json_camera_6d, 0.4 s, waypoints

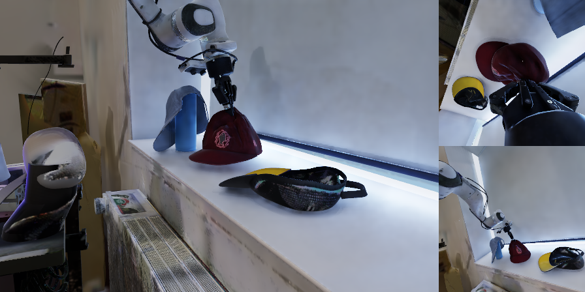R 33 -101 1078, 22 97 7, 42 -16 89, 6. Camera 250, 1 -98 -19
{"arm": {"position": [0.033, -0.101, 1.078], "rotation": [-0.880, 0.166, 0.444, 0.420, -0.163, 0.893], "gripper": 0.006}}

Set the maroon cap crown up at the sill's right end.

{"arm": {"position": [0.062, -0.141, 1.003], "rotation": [-0.878, 0.165, 0.449, 0.425, -0.160, 0.891], "gripper": 0.000}}
